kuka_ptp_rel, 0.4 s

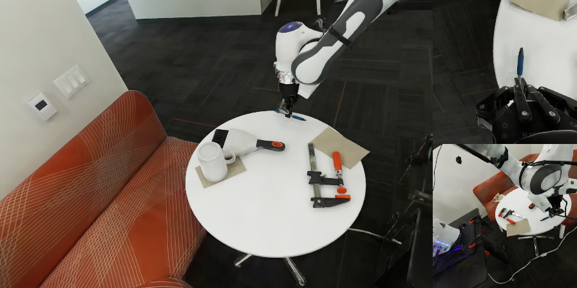R joints -35 57 21 -94 -31 145 9, 628 -180 34, -2 -1 -100, 12 99 -1, 9. Camera 364 535 703, 49 -50 -72, -83 -53 -19

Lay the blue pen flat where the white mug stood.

PTP_REL {A1 0.48, A2 0.82, A3 -0.53, A4 0.64, A5 0.21, A6 0.37, A7 -0.18}
GRIP(0.0)
